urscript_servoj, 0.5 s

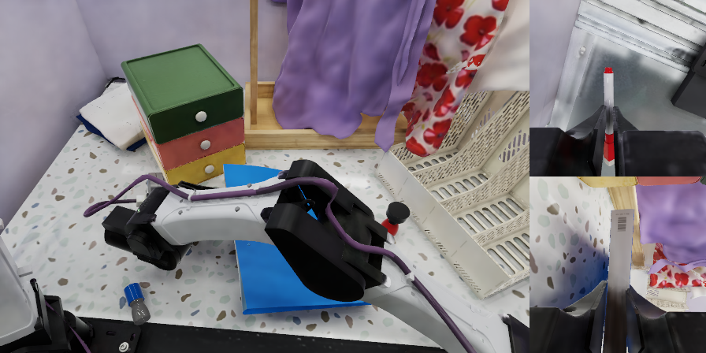R joints 75 151 122 -62 77 10, 277 92 73, 93 -26 -24, 19 -20 96, 19. L joints 126 78 60 -75 25 106, -93 506 132, 36 23 -90, 37 -92 -9, 8. Camera -111 8 568, 66 4 -75, 8 -100 2
servoj([1.3030, 2.6318, 2.1252, -1.0904, 1.3388, 0.1682]) # right
rq_move(198) # right
servoj([2.2031, 1.3533, 1.0518, -1.3017, 0.4446, 1.8506]) # left
rq_move(231) # left

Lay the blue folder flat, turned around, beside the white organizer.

servoj([1.2783, 2.5110, 1.9346, -0.7620, 1.1237, -0.2000]) # right
rq_move(129) # right
rq_move(255) # left
